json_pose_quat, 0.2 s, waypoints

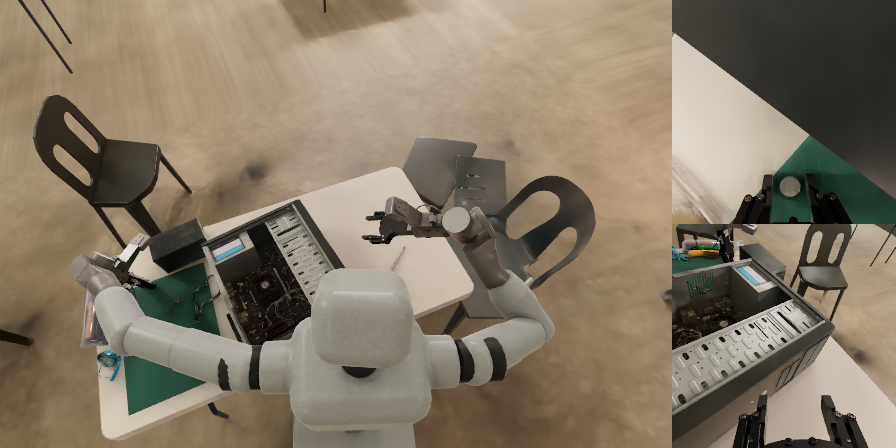R 386 -57 310, 30 81 -50, 95 -23 20, 50. L 371 693 14, 22 -11 -97, -44 -90 0, 31. Camera -161 30 1217, 53 0 -85, -3 -100 -2
{"right": {"position": [0.386, -0.057, 0.310], "rotation": [0.237, -0.650, -0.574, -0.439], "gripper": 0.050}, "left": {"position": [0.371, 0.693, 0.014], "rotation": [0.030, 0.966, -0.226, 0.121], "gripper": 0.031}}

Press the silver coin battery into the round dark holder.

{"right": {"rotation": [0.236, -0.650, -0.574, -0.439]}, "left": {"position": [0.372, 0.693, 0.010]}}
